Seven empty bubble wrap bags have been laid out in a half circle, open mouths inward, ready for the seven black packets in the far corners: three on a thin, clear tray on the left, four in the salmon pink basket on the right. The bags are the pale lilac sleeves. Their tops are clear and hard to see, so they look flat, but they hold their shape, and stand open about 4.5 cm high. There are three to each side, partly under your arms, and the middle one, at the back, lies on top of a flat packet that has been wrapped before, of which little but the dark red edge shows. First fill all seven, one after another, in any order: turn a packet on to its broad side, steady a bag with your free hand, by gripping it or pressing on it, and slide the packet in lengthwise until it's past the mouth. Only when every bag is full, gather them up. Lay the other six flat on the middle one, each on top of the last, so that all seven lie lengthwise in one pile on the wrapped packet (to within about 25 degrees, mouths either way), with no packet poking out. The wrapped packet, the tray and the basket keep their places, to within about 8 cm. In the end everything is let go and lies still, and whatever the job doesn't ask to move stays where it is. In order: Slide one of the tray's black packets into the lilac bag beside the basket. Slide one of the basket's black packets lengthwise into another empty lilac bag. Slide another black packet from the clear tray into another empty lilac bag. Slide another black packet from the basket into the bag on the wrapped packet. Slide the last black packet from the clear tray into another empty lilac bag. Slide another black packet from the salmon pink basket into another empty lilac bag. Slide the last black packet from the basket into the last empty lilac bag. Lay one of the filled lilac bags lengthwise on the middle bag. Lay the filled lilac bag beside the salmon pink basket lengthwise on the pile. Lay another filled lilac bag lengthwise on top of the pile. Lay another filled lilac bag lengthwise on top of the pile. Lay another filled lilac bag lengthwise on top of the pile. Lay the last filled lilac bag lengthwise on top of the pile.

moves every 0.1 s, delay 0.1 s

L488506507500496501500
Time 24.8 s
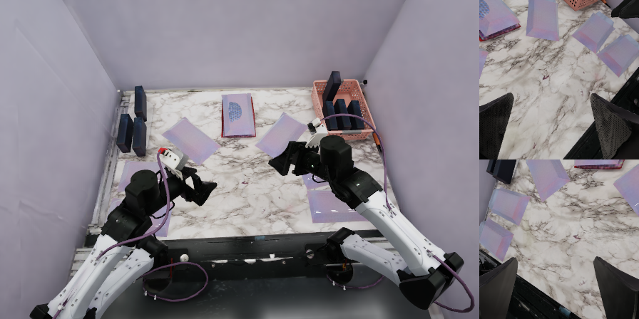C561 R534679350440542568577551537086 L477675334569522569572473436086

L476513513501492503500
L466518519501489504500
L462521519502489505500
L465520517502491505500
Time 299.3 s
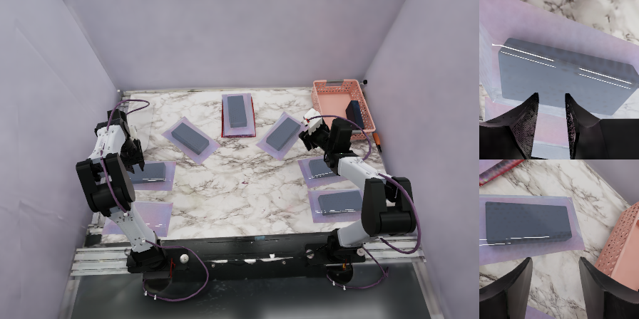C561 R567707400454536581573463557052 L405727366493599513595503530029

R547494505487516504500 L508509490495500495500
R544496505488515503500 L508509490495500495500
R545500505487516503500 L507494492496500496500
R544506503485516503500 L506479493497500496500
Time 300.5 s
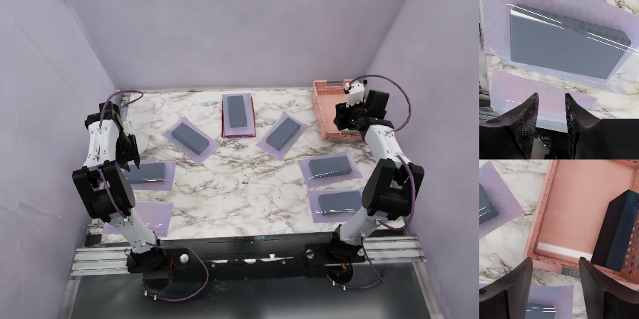C561 R603702411483558580595487529052 L406714359495599510595502532029

R545504497484516504500 L494490453500498499500
R543503497484516504500 L495496454
R545504497484516504500 L494496455501499499500
R544506495484516504500 L495495457
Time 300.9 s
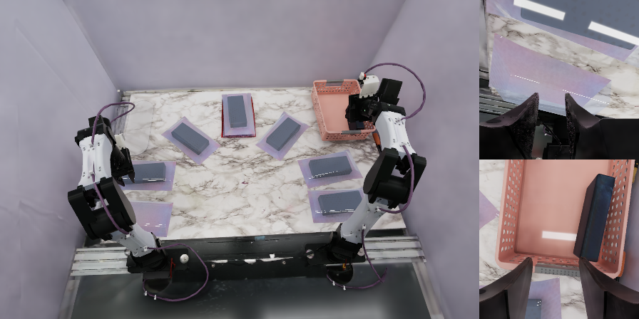C561 R615701415492566574598494517052 L405713345496600507593501536029

R542507494484515504500 L495495460502500500500
R531508491487512503500 L495494473
R521515490489509502500 L496495479
R514520490491506502500 L497496481502501500500
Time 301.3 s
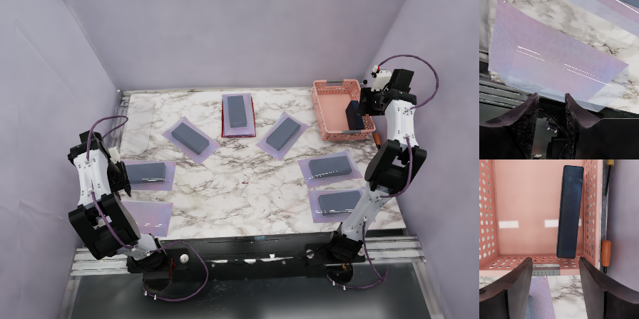C561 R625701418498573568600498505052 L404713333496600507592501539029

R513520494493505501500 L497496479
R514518497495504500500 L496494481
R514513497497504500500 L497494485502501500500
R514508498498504499500 L498495487
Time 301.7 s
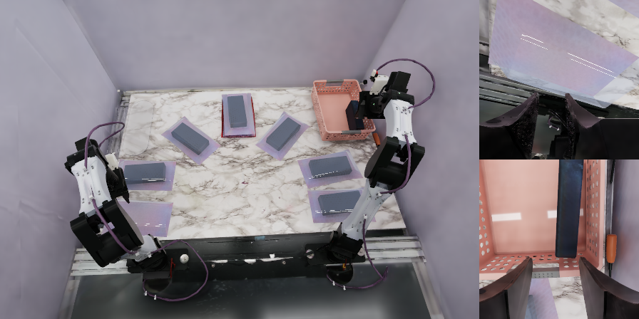C561 R626708417498578563600500502052 L403714328497600507592500540029

R514505499499504499500 L499495488
R515505500499504498500 L499495487
R515506499499504499500 L499494487
R515506499499503499500 L499494488
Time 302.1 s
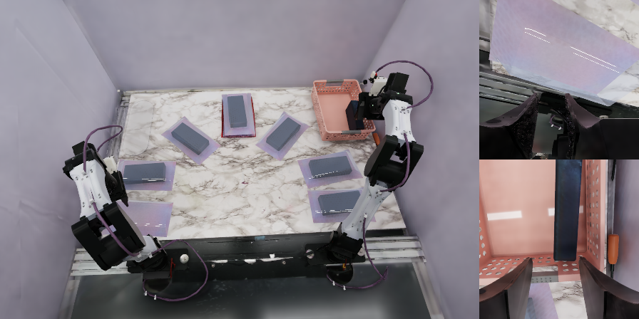C561 R627711418499579561600501500052 L403715325497600506592500539029

R514503498500503498500 L500494491
R513499498501503498500 L500494494
R512497497501502498500 L501494496
R511496498501502498500 L501494496
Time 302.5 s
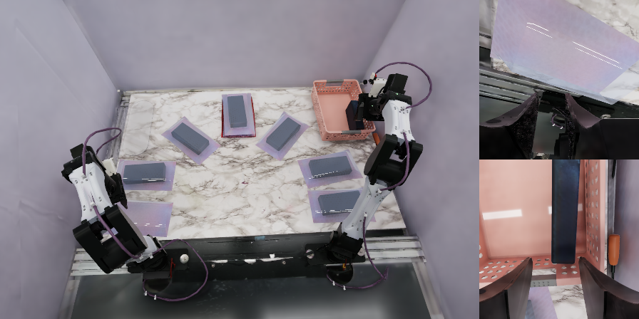C561 R628712418499580560600502499052 L403715323497600507592500539029

R511496498501502498500 L501494496
R511496498501502498500 L500494496
R511497498 L500496498
R508497499 L500498499
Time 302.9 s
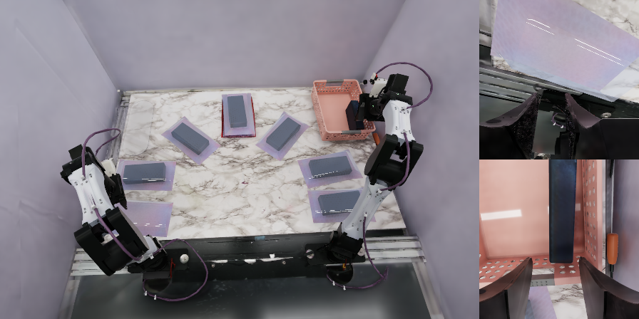C561 R629712418500580560600501498052 L403714322497600507592500539029

R504497500
R500497501 L499499502
R499497501 L499499502
R498498500 L499499502
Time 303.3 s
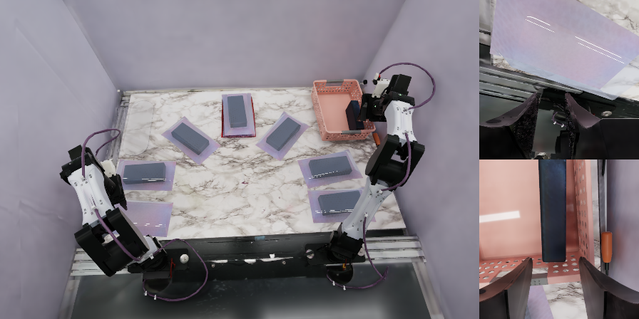C561 R631712418502579561600500497052 L403713322498600507592499538029

R498498500 L499499502
R498498500 L499499502
R498498500 L499499502
R498498499 L499499502
R498498499 L499499502
R498498500 L499499502
R498498499 L499499502
R499498499 L499499502
R499498499 L499499501
hold
R499498499
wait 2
R495504502501499500500
R490509504
R490515504
R492519505
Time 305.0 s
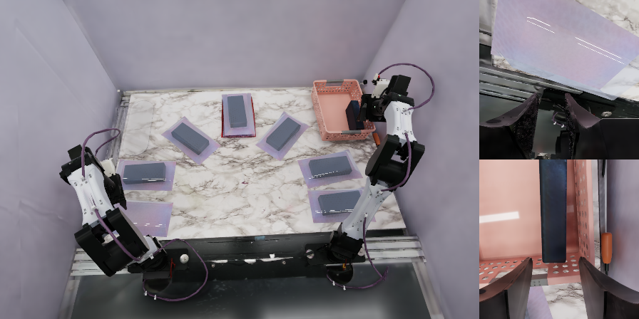C561 R630713418502579561600500498052 L403713322497600508592499538029

R497522508
R502523510
R504519510
R503525509
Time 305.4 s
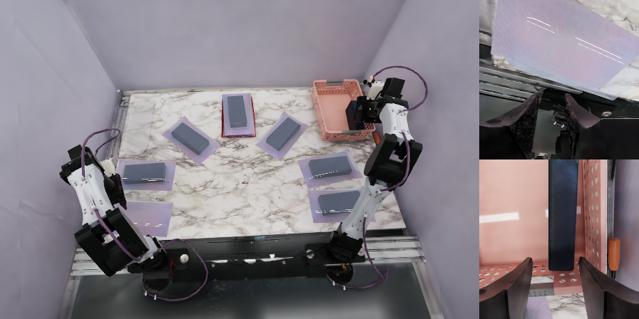C561 R628716419501578563600499499052 L403713322497600508592499538029

R502531508498502501500
R502536507496502502500
R501538505495502502500
R501539503494502503493
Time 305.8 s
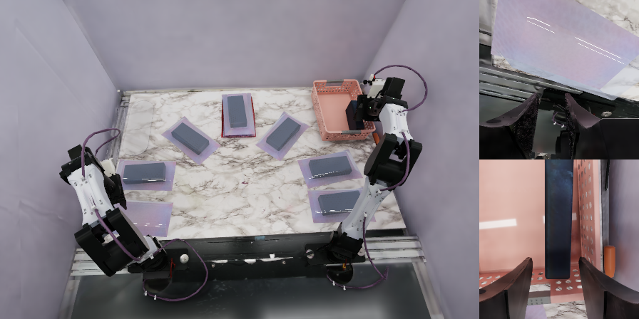C561 R629716422502576565600498499052 L403713322497600508592499538029

R500536503495502503493
R501534504496502503495
R501534504496502503500
R501536504495502503500
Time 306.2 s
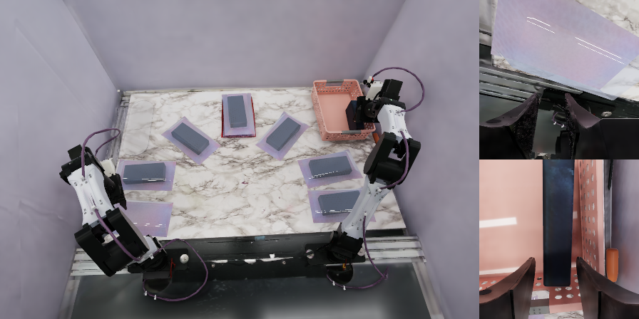C561 R630719423502576564600498499046 L403713322497600508592499538029

R500534502495502503500
R500531501495502503500
R500526501496502503500
R500524501496502503500
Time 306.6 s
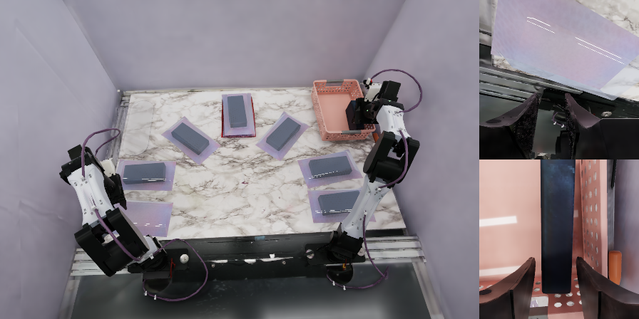C561 R630722423502577564600498499046 L403713322497600508592499538029

R500524501496502503500
R500524501496502503500
R500522501496502502500
R500513501498502502500
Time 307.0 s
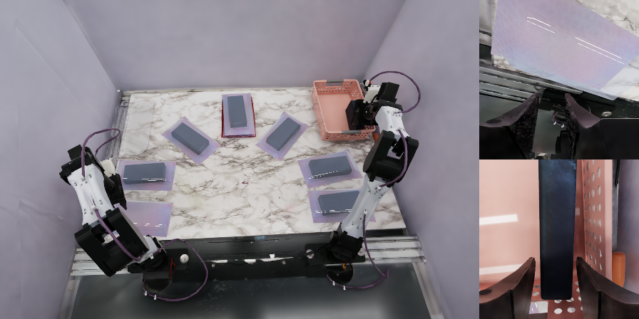C561 R630726423501579562600500499046 L403713322497600508592499538029

R500501502
R501493503
R501493503
R501493502
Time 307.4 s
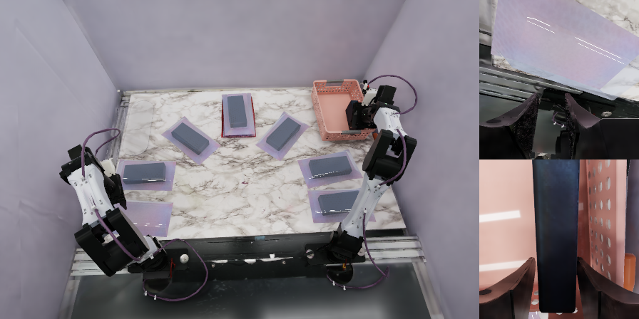C561 R630730423501580560600501497046 L403713322497600508592499538029

R501493502
R501493502
R500493502
R500494501
R500496500
R500497500
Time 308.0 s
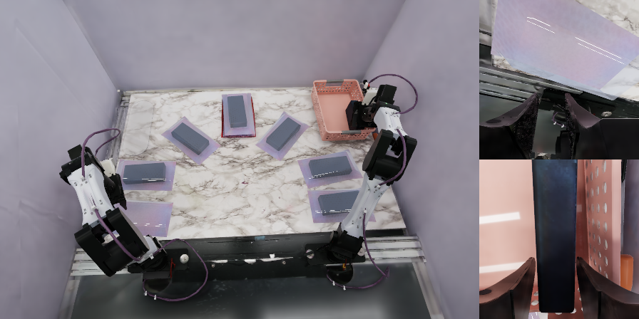C561 R630729423501580560600501497046 L403713322497600508592499538029

R500497500
R500497500
R499497500
R500497500
R500497500
R500497500
R500497499
R500497499
R500497499500500499460
R500498499500500499460
R500499499500499500466
R499499499500499500468
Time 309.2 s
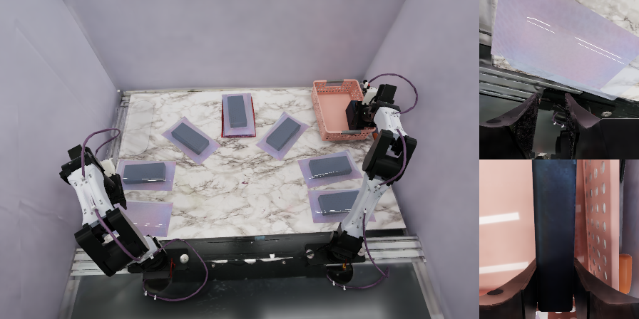C561 R630729423502580561600500497034 L403713322497600508592499538029

R499499499500499500468
R499499499500499500468
R499481499
R499462499
R499444500501499500490
R500430502504499500490
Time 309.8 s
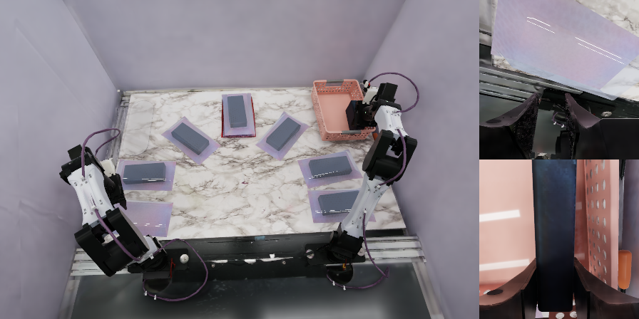C561 R630725423501580559600501497034 L403713322497600508592499538029

R499428500507499500490
R497433496507499501490
R495439494508499502490
R495442496509499502490
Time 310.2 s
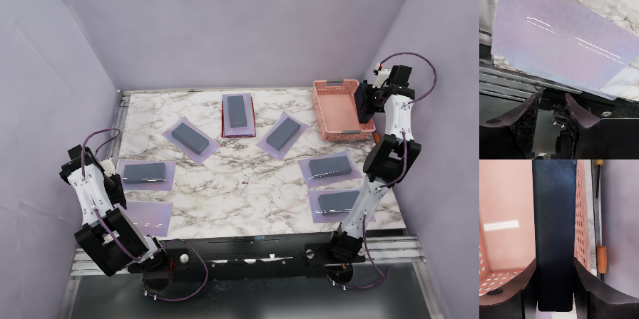C561 R630703424503575566600499497034 L403713322497600508592499538029

R497461498507499502490
R498477499505500502490
R500492500502500503490
R501500500500500503490
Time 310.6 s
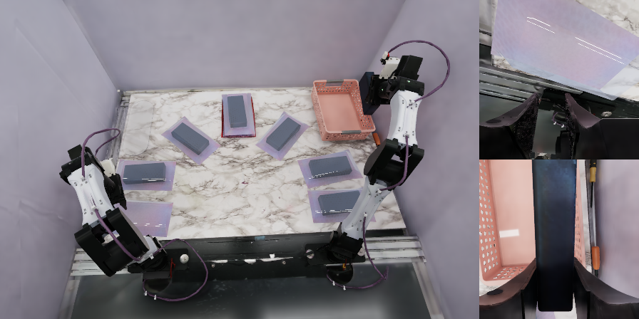C561 R629690424503570571600498498034 L403713322497600508592499538029

R501502501500500503490
R502501502
R503500504
R504501503
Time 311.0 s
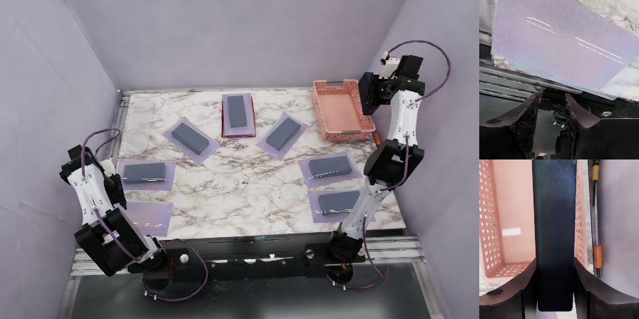C561 R628690423501571571600499499034 L403713322497600508592499538029

R503502503
R502506502
R501507502
R500507502
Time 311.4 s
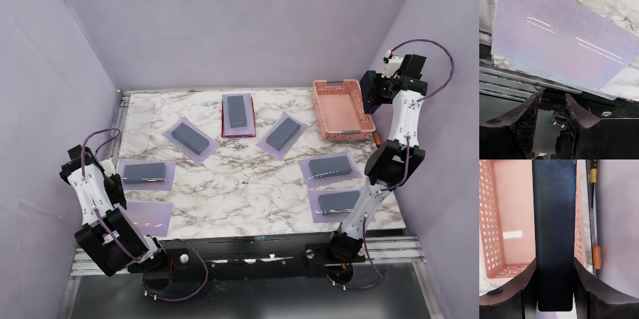C561 R629689423501569572600500498034 L403713322497600508592499538029

R500507502
R500507502
R501507502
R500506502
R500504502
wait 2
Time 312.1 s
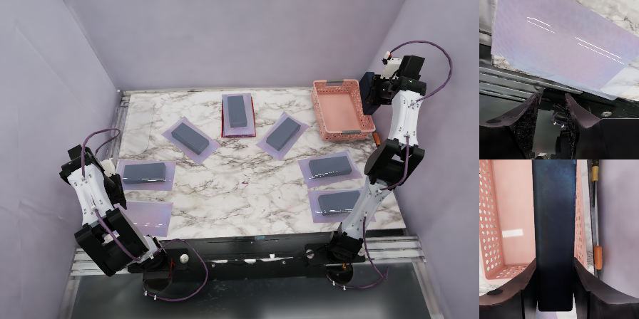C561 R629691423501570571600501498034 L403713322497600508592499538029

hold
hold
hold
hold
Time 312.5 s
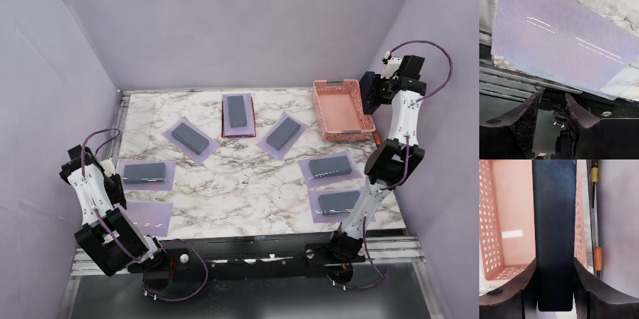C561 R629691424501570572600500498034 L403713322497600508592499538029

hold
R485502496499498500490
R470503492499495500490
R457503488498493500490
R460491488500493499490
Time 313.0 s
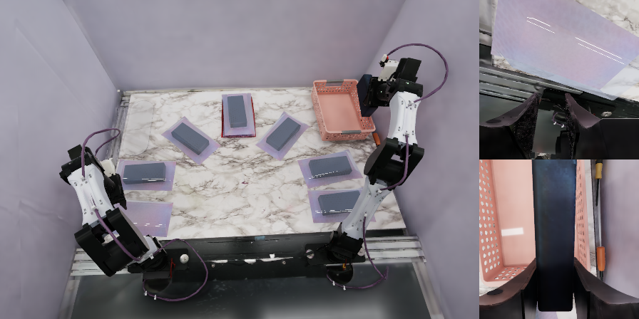C561 R626696423499573569600502500034 L403713322497600508592499538029

R460474490505493498490
R463468489507494497490
R460474485506494497490
R469479487504495498490
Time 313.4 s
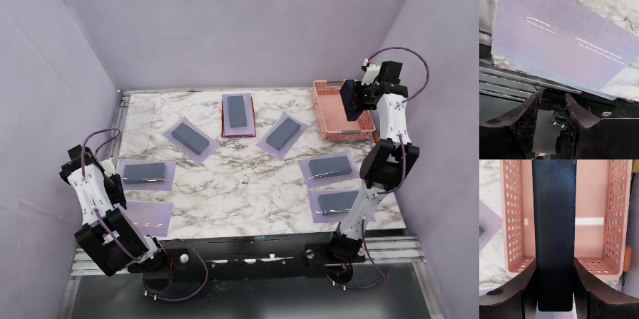C561 R613697421492574567600503508034 L403713322497600508592499538029

R465483488503494498490
R464486488502494498490
R459490484501494498490
R469487485502496498490
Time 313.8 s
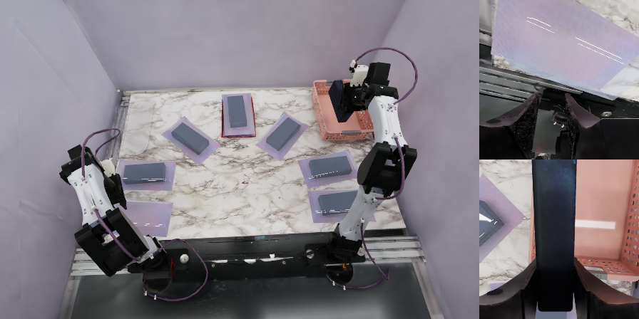C561 R602697418488574566599502516034 L403713322497600508592499538029

R465484486503495498490
R465483486504495498490
R461485485503494498490
R471486486502496499490
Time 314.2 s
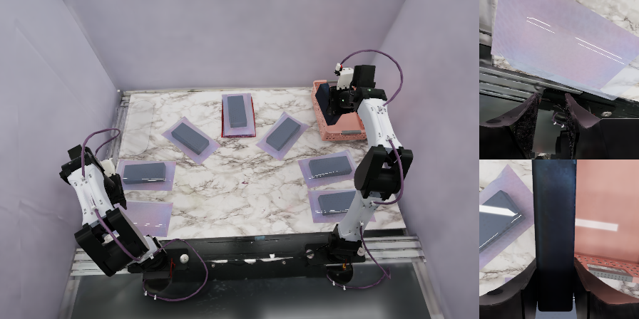C561 R590697415483574565597502523034 L403713322497600508592499538029

R467487487502495499490
R466488486502495499490
R462490483501495499490
R470489485502496499490
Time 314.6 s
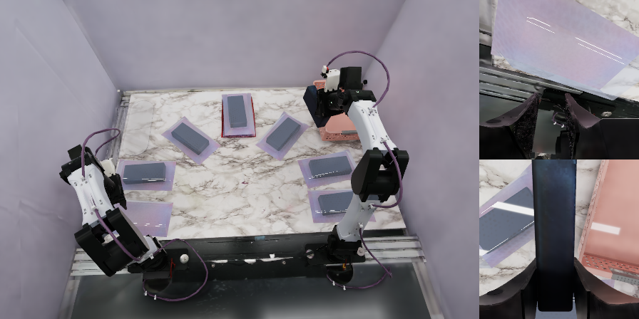C561 R578698413478575563595502530034 L403713322497600508592499538029

R467487485503495499490
R467488485502496499490
R463489484502495499490
R471488487502497499490
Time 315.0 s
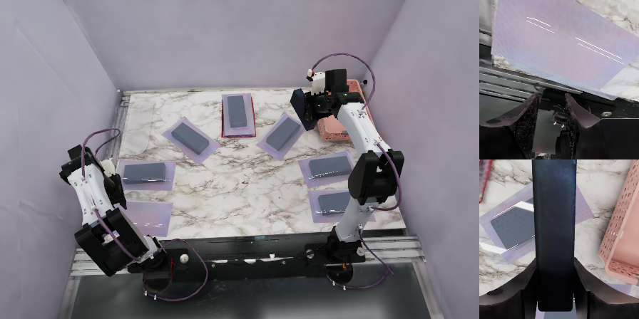C561 R567698410474575560593503537034 L403713322497600508592499538029

R468489485502495499490
R469489485502496499490
R465490484502495499490
R473490486502497499490
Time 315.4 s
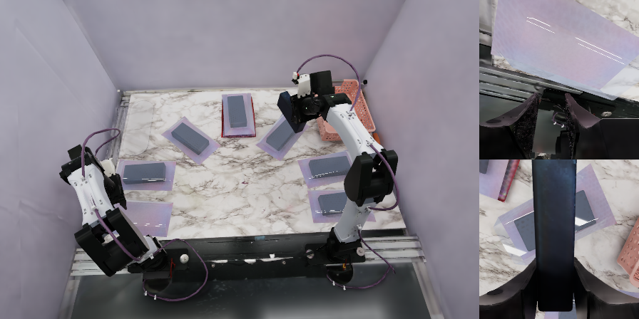C561 R555699407469576558590503544034 L403713322497600508592499538029

R470491482502495499490
R471492479501495499490
R468494475501494498490
R477491479502496499490
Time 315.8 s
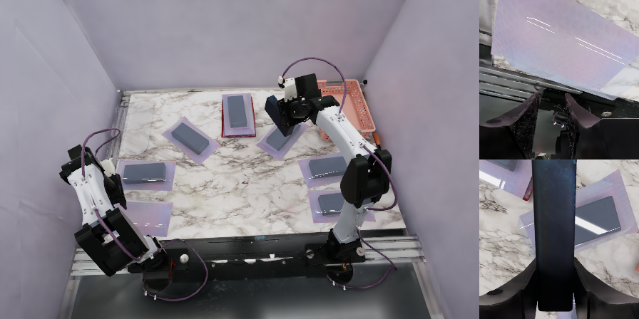C561 R544700403465576554586503551034 L403713322497600508592499538029

R478491473502494499490
R482491469502494499490
R481492463503493499490
R485490470503495499490
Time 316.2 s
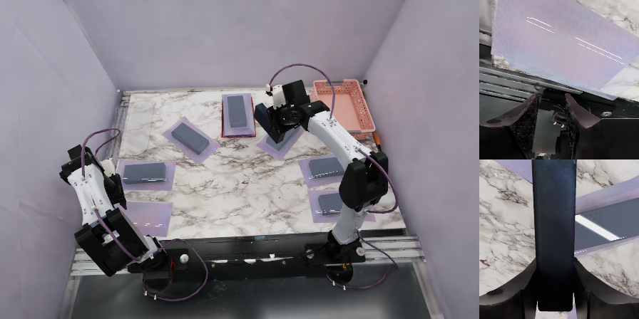C561 R535702396462578550582503557034 L403713322497600508592499538029

R483491467503494499490
R485492467503494499490
R485497461502493499490
R491496468502495499490
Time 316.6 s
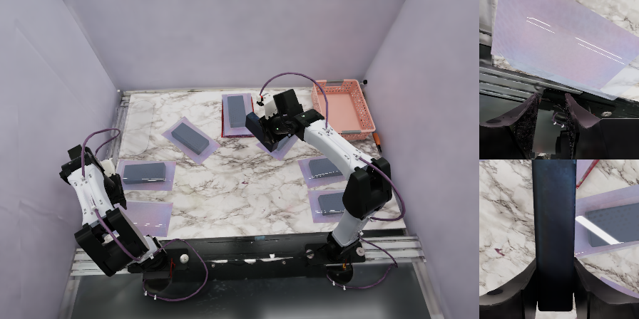C561 R528702386458578547577503564034 L403713322497600508592499538029

R487495467503494499490
R486495467503494499490
R484498461503493499490
R489496468502495499490
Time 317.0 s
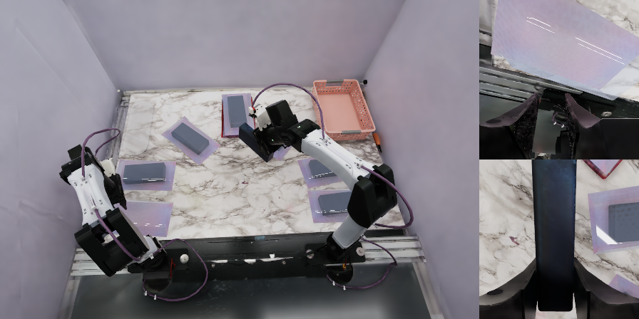C561 R522704375455579543571502571034 L403713322497600508592499538029

R488497468502495500490
R488497468502495500490
R487500462502494499490
R489499468502495499490
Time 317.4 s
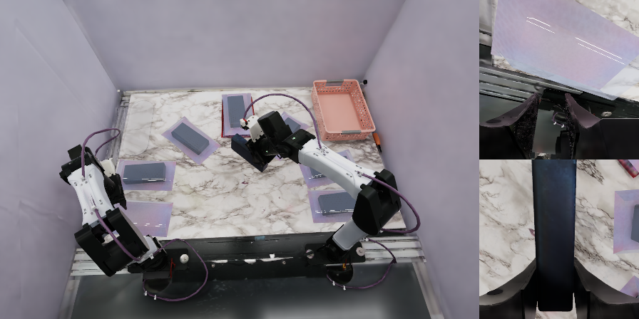C561 R517705365452579539565502576034 L403713322497600508592499538029

R488498468502495499490
R488499469502495499490
R487501464502494499490
R490500469502495499490
